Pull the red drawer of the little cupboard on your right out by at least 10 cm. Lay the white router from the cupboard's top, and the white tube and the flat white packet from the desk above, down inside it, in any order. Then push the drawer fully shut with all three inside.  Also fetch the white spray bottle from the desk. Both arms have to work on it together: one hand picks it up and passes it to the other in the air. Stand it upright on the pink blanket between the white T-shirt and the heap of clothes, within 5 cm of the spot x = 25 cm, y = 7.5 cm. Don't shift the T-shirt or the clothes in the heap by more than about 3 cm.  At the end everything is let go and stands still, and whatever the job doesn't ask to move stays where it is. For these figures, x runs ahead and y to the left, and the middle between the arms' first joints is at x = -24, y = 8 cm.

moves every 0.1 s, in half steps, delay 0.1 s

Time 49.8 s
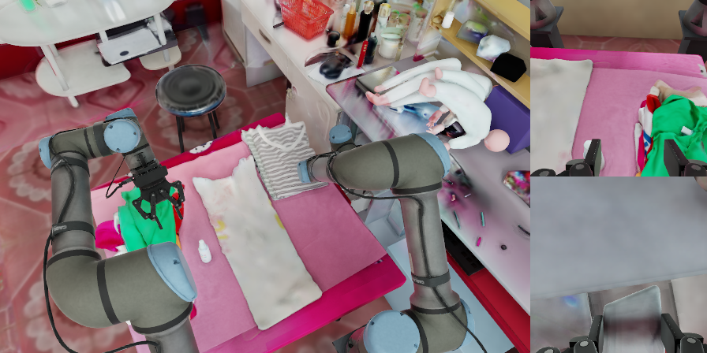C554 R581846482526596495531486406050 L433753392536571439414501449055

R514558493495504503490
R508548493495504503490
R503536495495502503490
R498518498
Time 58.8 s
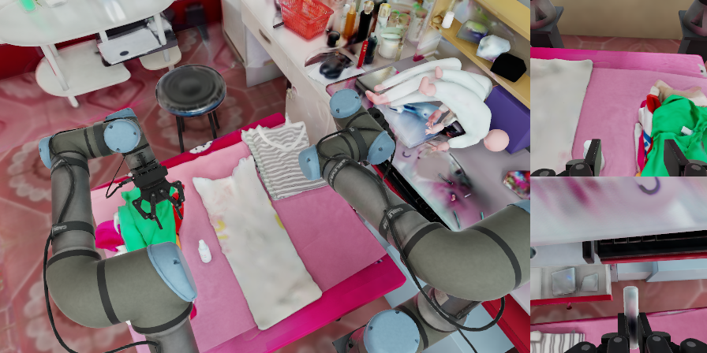C554 R569757451537592516541500409011 L433753392536571439414501449055

R439618602504496489490
R442618600504498491490
R465618589501498494490
R487618579
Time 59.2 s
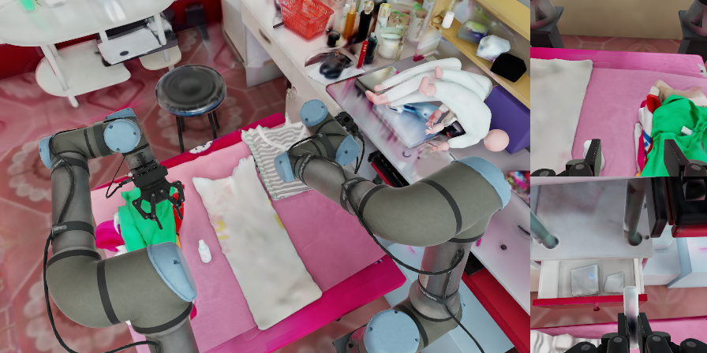C554 R559782470542589518542499409011 L433753392536571439414501449055

R518618567495498503490
R532618560493498505490
R544618554492498507490
R546618553492500507490
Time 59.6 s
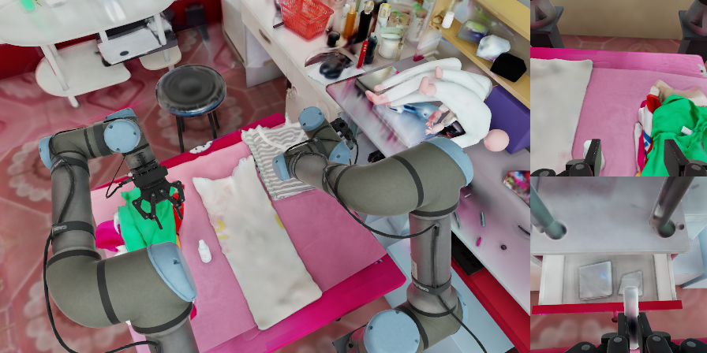C554 R564801480539591516543497410011 L433753392536571439414501449055

R545610546492500509490
R544604542490500508490
R535594530488498510490
R528592520485500511490
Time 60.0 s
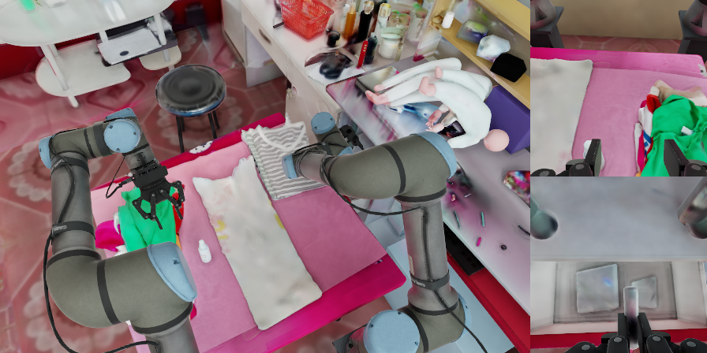C554 R572820488534593510544494410011 L433753392536571439414501449055

R520584510483500513490
R517584506483500515490
R514578501485500513490
R515574499487500512490
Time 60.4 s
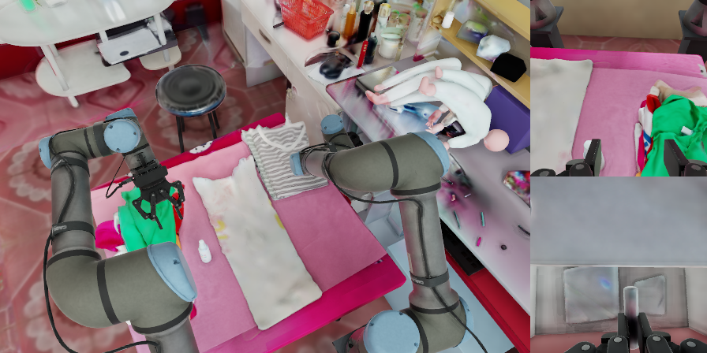C554 R575836490526597500545488411011 L433753392536571439414501449055

R515566497491500506490
R515560497493500505490
R513556495493500505490
R513556497493500505490
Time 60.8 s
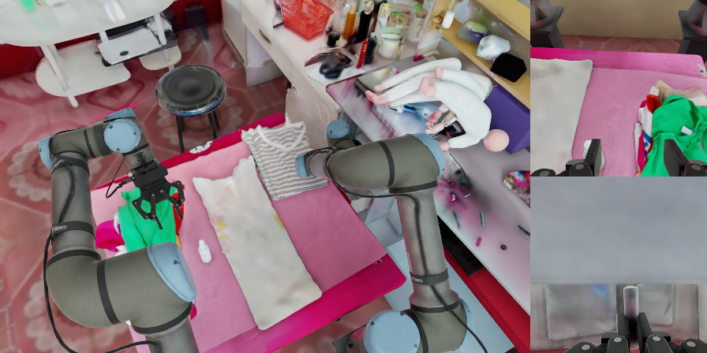C554 R578848489522597494545485412011 L433753392536571439414501449055

R511546496495500503490
R507536495
R504518499
R502508498
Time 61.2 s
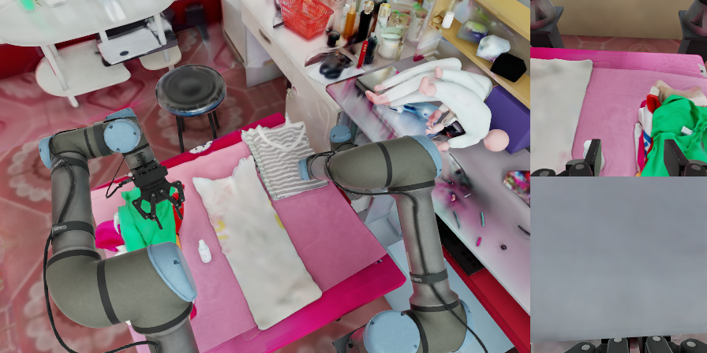C554 R579854489521598493545484412011 L433753392536571439414501449055

hold
hold
hold
R500498500498500502524
R500498500498500502524
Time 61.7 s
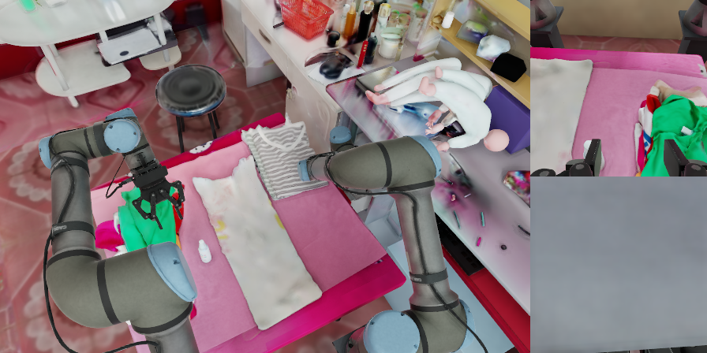C554 R579854488521598492545484412011 L433753392536571439414501449055

R498480500502500500524
R495466497506500499513
R490438498510500500500
R486424499510502502500
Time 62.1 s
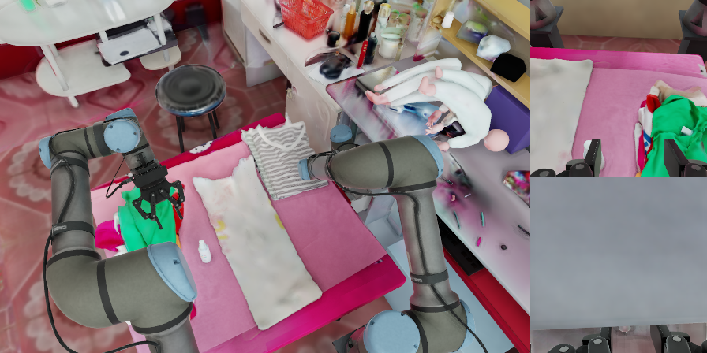C554 R579849488521598495545486412034 L433753392536571439414501449055

R484416497512502503500
R480418496512502503500
R477422495511502504500
R472422496511502504500
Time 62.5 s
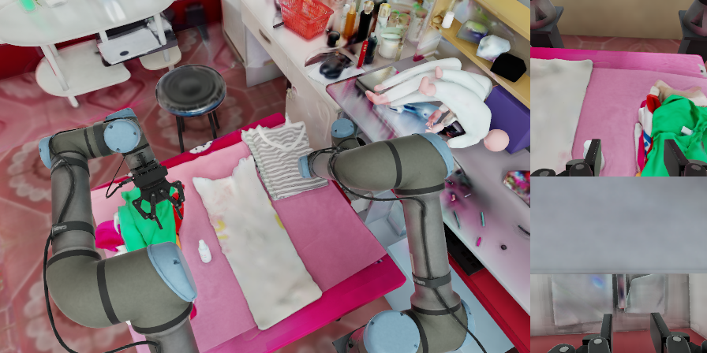C554 R576834487519598502544493411034 L433753392536571439414501449055

R463436490506502509500
R456450485503502513500
R446478476496502520500
R441494469491502523500
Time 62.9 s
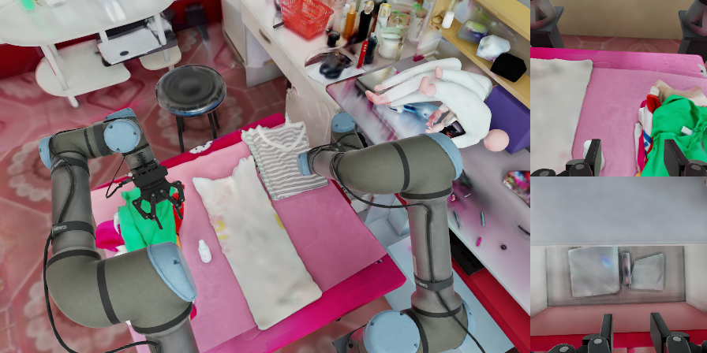C554 R568825485511599504543499410034 L433753392536571439414501449055

R447504472490500520500
R460502477492500517500
R478500489496500507500
R491498496
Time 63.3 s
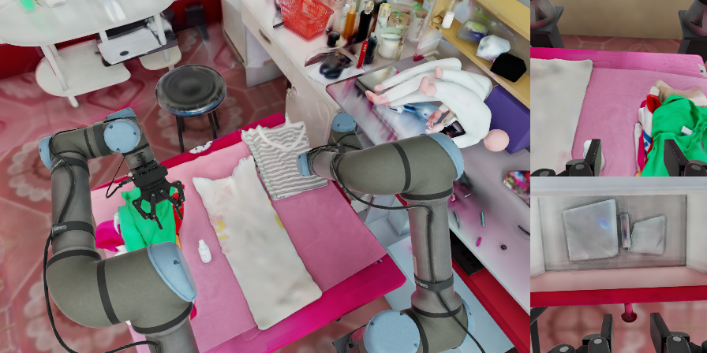C554 R560826480501600499543499410034 L433753392536571439414501449055

hold
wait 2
R498512500500500502500
R498526500
R503542503
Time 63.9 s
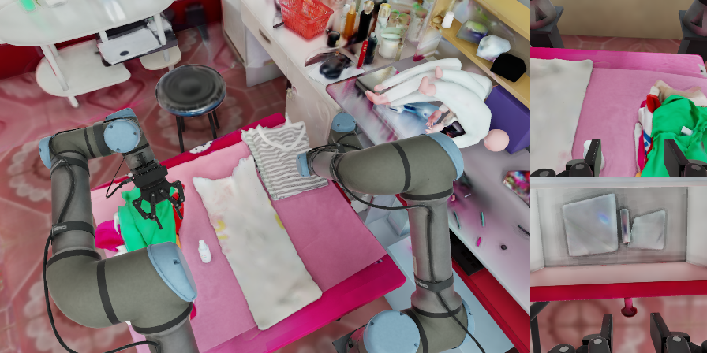C554 R560828481500600499543499410034 L433753392536571439414501449055

R512546503
R530534513504500493500
R543518519508500483500
R556508524511500476500
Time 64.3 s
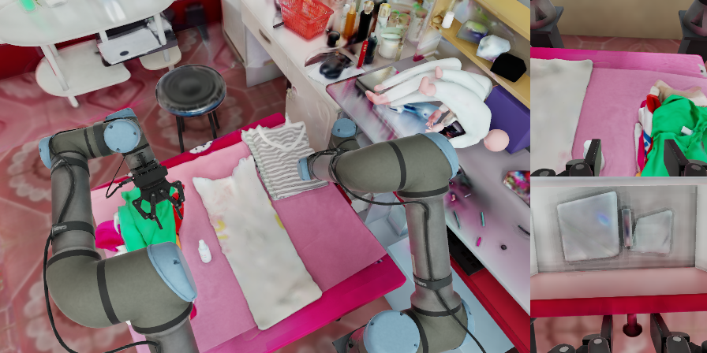C554 R565833483506600502543499410034 L433753392536571439414501449055

R555508522511500476500
R553510521512500474500
R553512521512500472500
R553512521513500468500
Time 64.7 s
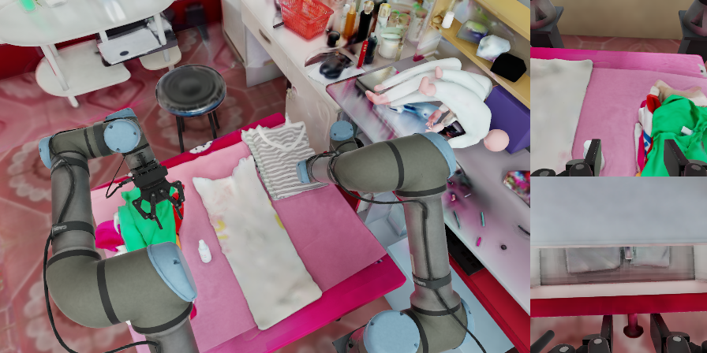C554 R575834488523597510543500410034 L433753392536571439414501449055

R553512521515500468500
R545512518515500468500
R539510517515500470500
R529508510509500475500
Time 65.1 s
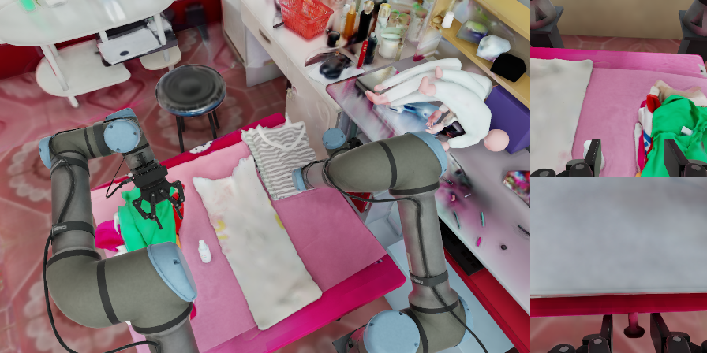C554 R583835492541589519543500410034 L433753392536571439414501449055

R523506509508500481500
R516506503504500489500
R514506503504500491500
R510506500501500494500
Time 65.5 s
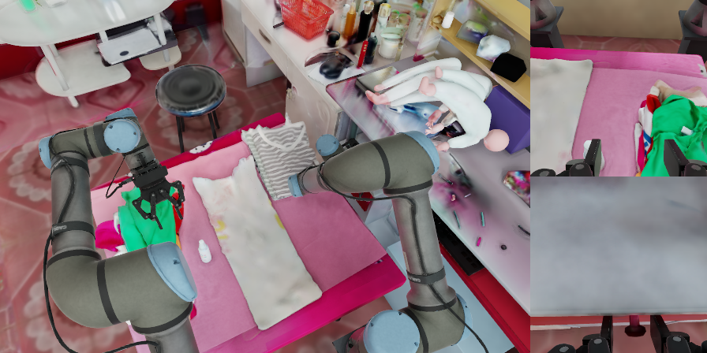C554 R586836493548585523543500410034 L433753392536571439414501449055

R508506500501500494500
R504504499
R504504499
R502504498
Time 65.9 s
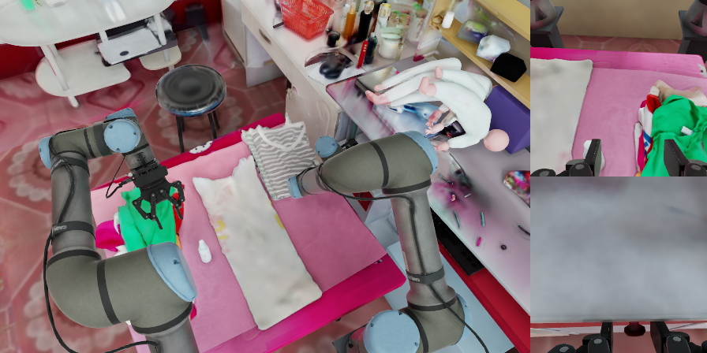C554 R586836493549584523543500410034 L433753392536571439414501449055

R502504498
R502504498
R502504498
R502504498
R502504498
R502504498
R502504498
R502504498
R502504498
R502504498
R493500494497500503500
R484498490494500509500
R470488485492500517500
R466478487492500519500
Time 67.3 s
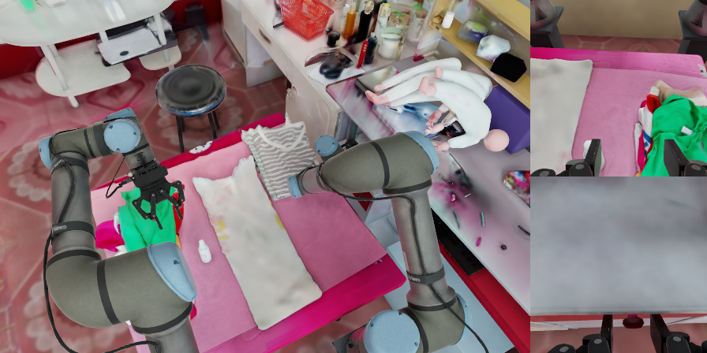C554 R583835492543588520543499410034 L433753392536571439414501449055

R466452487496500511500
R470434485500500502500
R465414482504500493500
R461410481504500491500
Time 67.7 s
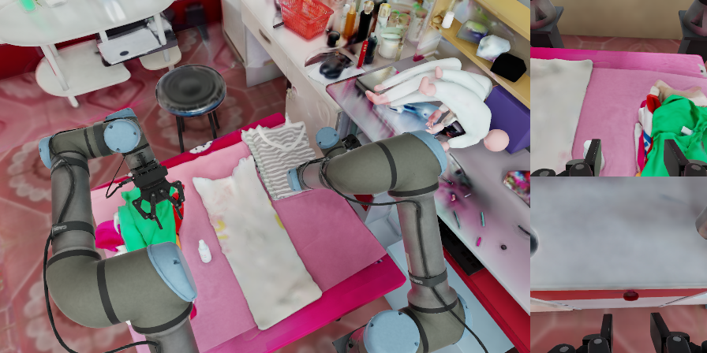C554 R578825489542589519543499410034 L433753392536571439414501449055

R448398477507500487500
R442388473508500483500
R446404474507500485500
R459426481506500489500
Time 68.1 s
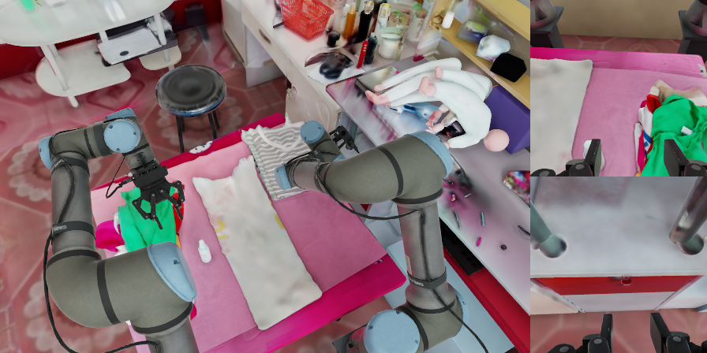C554 R568806485550583523543499410034 L433753392536571439414501449055

R480464490503500495500
R491484494
hold
hold
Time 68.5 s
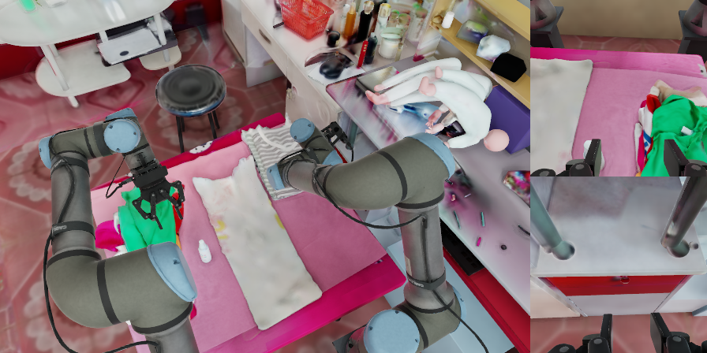C554 R566801484552582524543499410034 L433753392536571439414501449055

hold
hold
hold
hold
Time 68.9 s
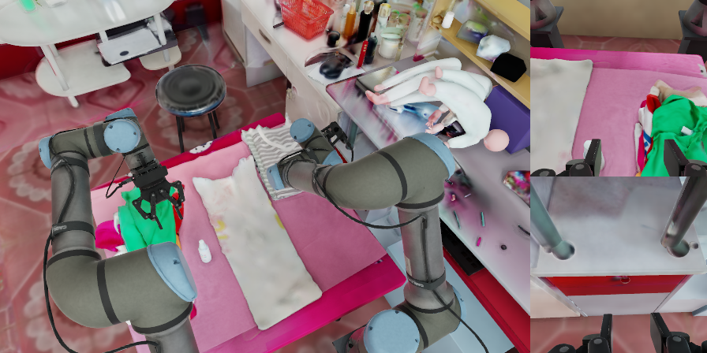C554 R565801484552582524543499410034 L433753392536571439414501449055

hold
hold
hold
hold
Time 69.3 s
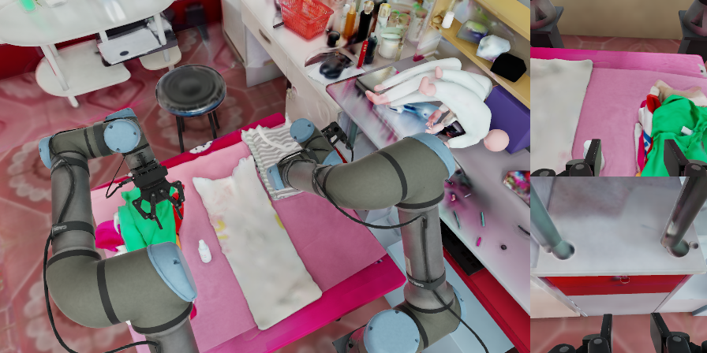C554 R565801484552582524543499410034 L433753392536571439414501449055

hold
hold
hold
hold
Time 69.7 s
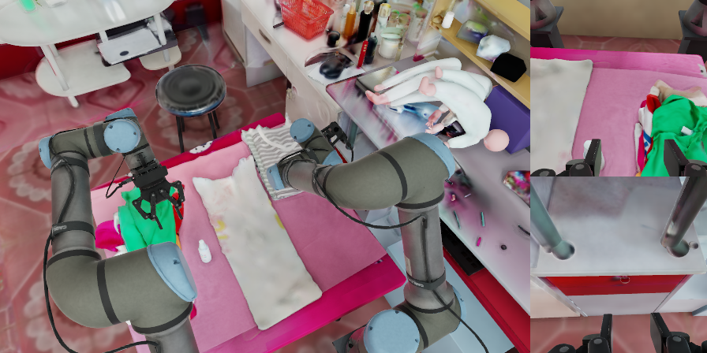C554 R565801484552582524543499410034 L433753392536571439414501449055

done
